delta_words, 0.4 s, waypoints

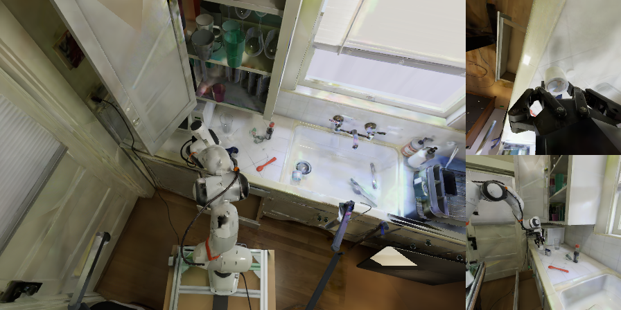R -83 1415 731, 28 96 3, -10 0 100, 57. Camera 1493, 1 89 45, 100 -1 0

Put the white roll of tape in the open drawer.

R left 20 up 47 near 150 tipnear 2 ccw 12 tipleft 4 close 40
